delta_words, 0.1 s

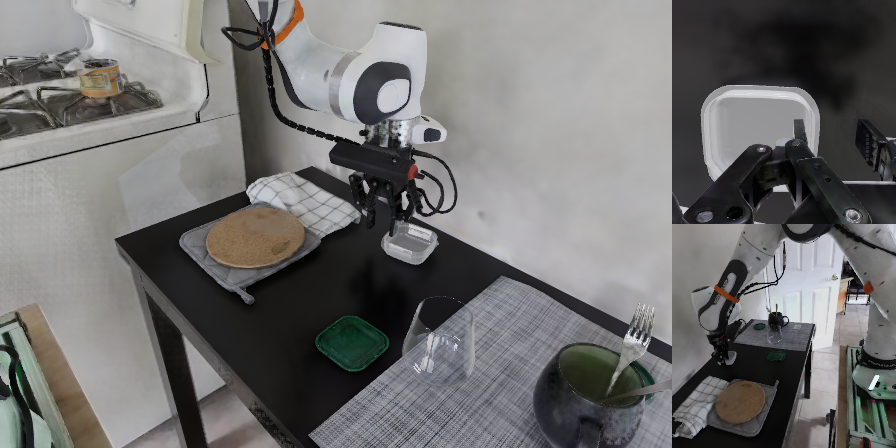R 91 460 723, -1 100 -2, -84 0 54, 40. Camera 507, 1 53 85, 100 -1 0

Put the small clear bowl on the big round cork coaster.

R right 10 down 15 away 8 tipaway 1 open 1
